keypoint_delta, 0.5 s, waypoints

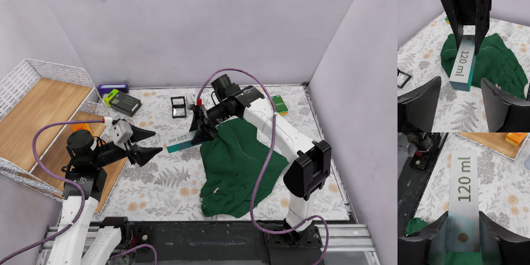R -40 633 396, -86 40 -30, -29 9 95, 35. L -150 577 348, 88 5 48, 48 5 -88, 57. Camera 903, -2 84 55, 100 3 0

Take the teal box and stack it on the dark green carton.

R564489510472501585500492520 L496486501487510548454519536
